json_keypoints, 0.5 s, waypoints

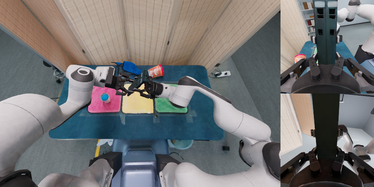R 495 10 368, 0 91 42, -100 4 -9, 59. L 501 38 322, 0 -91 -42, -99 4 -10, 59. Camera 210 -29 875, 41 3 -91, 4 -100 -1
{"right": {"points": [494.7, -99.3, 317.0, 534.4, 7.8, 371.0, 456.2, 11.3, 364.2]}, "left": {"points": [500.4, 147.2, 372.3, 461.5, 40.1, 317.6, 540.0, 36.7, 325.5]}}

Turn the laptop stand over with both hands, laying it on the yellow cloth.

{"right": {"points": [494.7, -100.9, 361.2, 517.3, 18.8, 370.8, 472.1, 19.1, 366.3]}, "left": {"points": [500.0, 148.0, 323.0, 477.9, 28.3, 313.4, 522.4, 28.1, 318.1]}}
